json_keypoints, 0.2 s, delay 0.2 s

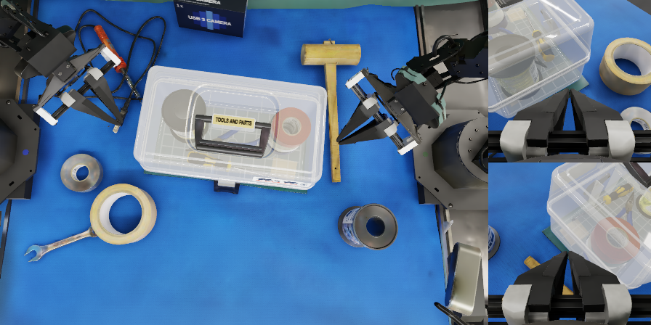R 16 -199 109, -47 68 -56, 75 64 15, 0. L 44 199 109, -56 -66 -50, -78 63 4, 0. Camera -136 3 669, 19 -5 -98, 1 -100 5
{"right": {"points": [72.7, -280.8, 176.2, 8.8, -205.6, 107.3, 23.8, -192.7, 110.4]}, "left": {"points": [111.2, 278.2, 168.8, 36.2, 205.3, 109.1, 51.7, 192.7, 108.3]}}

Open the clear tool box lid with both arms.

{"right": {"points": [76.7, -280.3, 163.5, 6.8, -203.2, 102.9, 22.2, -190.2, 105.1]}, "left": {"points": [119.9, 278.4, 145.8, 38.7, 198.9, 105.9, 54.4, 186.2, 104.3]}}
